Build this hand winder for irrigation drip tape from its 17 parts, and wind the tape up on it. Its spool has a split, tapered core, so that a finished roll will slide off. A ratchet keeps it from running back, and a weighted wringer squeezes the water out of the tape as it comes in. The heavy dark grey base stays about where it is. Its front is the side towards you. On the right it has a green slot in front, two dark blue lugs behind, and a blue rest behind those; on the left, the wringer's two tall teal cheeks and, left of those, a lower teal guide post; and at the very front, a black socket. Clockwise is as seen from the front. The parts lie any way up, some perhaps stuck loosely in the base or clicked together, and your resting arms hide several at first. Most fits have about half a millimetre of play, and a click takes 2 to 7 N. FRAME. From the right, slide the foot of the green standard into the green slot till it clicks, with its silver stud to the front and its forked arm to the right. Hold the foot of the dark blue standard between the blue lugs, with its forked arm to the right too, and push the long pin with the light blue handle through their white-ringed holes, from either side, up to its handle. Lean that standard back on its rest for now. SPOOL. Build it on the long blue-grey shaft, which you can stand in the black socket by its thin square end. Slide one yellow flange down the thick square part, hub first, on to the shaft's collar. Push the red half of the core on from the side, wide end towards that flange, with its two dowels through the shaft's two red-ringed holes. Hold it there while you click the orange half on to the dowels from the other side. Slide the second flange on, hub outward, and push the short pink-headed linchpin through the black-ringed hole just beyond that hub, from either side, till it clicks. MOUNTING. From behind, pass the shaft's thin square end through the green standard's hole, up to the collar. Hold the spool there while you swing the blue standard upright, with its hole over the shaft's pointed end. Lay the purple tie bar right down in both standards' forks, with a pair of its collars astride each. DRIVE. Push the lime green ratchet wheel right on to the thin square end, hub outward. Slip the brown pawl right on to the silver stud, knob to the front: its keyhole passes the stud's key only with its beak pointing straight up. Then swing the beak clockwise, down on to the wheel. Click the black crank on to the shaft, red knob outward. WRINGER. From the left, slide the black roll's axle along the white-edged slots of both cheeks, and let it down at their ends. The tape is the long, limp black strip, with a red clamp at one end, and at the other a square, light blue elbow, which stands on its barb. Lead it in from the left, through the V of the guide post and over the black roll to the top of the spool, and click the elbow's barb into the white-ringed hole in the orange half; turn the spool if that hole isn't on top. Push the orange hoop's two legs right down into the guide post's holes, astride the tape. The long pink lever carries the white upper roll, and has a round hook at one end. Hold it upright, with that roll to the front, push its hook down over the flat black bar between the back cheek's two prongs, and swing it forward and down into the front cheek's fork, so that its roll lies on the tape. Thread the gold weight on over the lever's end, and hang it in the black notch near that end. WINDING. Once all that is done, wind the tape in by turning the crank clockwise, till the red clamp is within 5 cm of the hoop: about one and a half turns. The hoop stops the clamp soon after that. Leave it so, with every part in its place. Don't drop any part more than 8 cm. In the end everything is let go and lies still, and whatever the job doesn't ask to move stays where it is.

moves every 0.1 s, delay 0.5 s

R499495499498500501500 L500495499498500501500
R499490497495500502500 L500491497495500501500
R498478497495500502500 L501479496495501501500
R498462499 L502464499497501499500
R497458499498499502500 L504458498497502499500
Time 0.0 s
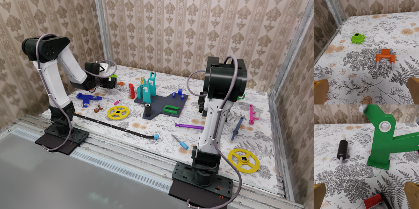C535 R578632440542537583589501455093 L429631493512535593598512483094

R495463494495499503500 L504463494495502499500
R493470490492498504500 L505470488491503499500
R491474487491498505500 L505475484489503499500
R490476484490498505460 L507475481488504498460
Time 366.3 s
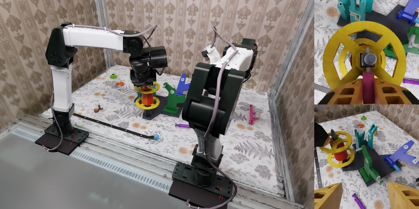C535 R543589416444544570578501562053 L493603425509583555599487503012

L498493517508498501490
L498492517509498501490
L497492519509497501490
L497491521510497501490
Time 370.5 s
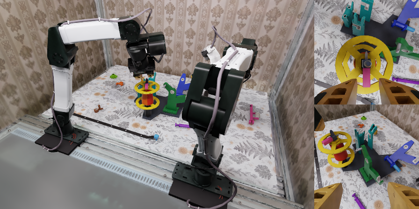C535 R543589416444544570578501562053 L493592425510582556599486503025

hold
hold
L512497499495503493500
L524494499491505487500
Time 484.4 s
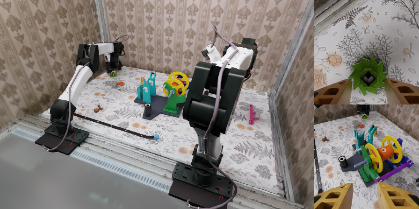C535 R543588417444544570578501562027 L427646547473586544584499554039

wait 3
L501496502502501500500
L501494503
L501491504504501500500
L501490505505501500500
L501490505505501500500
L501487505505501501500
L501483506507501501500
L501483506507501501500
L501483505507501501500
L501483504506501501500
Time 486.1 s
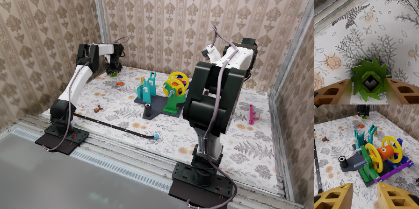C535 R543588417444544570578501562027 L427648548472585545584499555039

L501493504504500501500
L500500502503500501500
L500505499
L501506499501501501500
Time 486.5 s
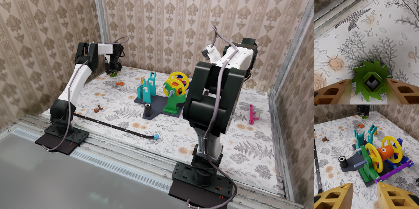C535 R543588417444544570578501562027 L426647548471583547584498555039

L502502500502501501500
L502500501503501501500
L502499501503500501500
L503499501503500501500
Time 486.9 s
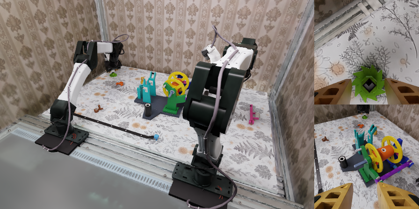C535 R543588417444544570578501562027 L426644549470580551584496554039

L503501501503501502500
L503503500
L504506499
L503507499
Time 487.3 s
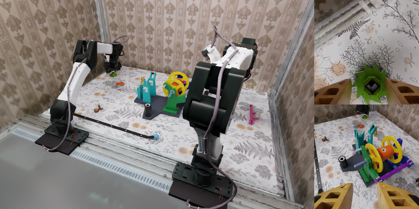C535 R543588417444544570578501562027 L425645549469579553584497554039

L502509498
L502510498499501501500
L502508499
L501508499
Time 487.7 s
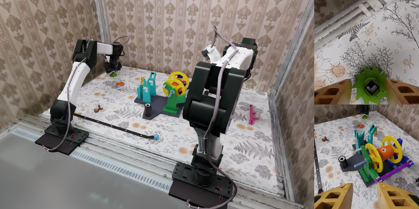C535 R543588417444544570578501562027 L425645549468577555584497554039

L501508498
L501509497
L501507497
L501506498
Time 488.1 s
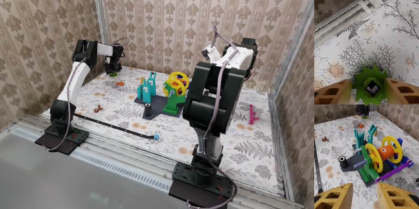C535 R543588417444544570578501562027 L425647549468577555585497553039

L501506498
L501505498
L501506498
L501505498
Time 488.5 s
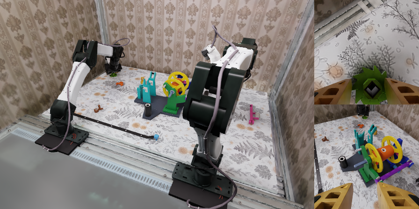C535 R543588417444544570578501562027 L425647549468577556585497553039

L501505498
L501504499
L501503499
L500503499
L500503499
L500503499
L500502500
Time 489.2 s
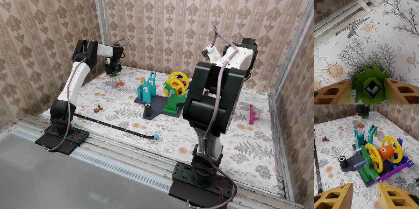C535 R543588417444544570578501562027 L425648549468577555585497553039

L500502500
L500502500
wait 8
L500501500499499500480
L500502500499499500480
L500501500499499500488
L500503499
L500504498
L500506498
L500506498
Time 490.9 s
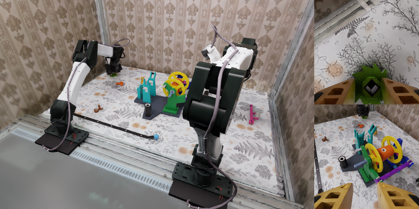C535 R543588417444544570578501562027 L425648549468577555585497553025

L499505498
L499502499
L499502499
L499502499
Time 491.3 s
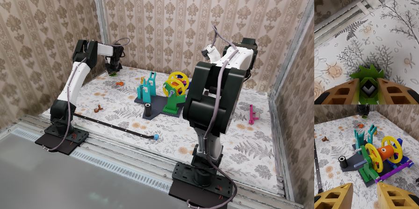C535 R543588417444544570578501562027 L426647549468577556585497553020

L499502499
L499502499
L499502499
L499502499
L499502499
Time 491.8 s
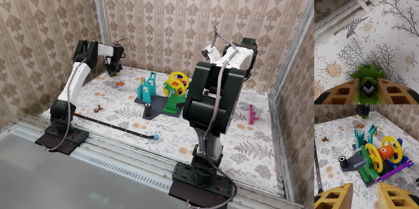C535 R543588417444544570578501562027 L426648549468577555585498553020

L499502499
L499502499
hold
L499502499
L499502499
L499502499
L500502499
L499502499
hold
hold
hold
L499502499
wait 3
L500501499500500500481
L500501499500500500481
L500501499500500500482
hold
hold
L501502499
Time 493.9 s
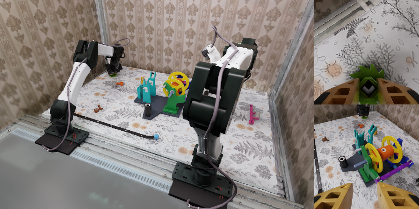C535 R543588417444544570578501562027 L426648549468577555585498553020

hold
hold
L501502499
L501501499
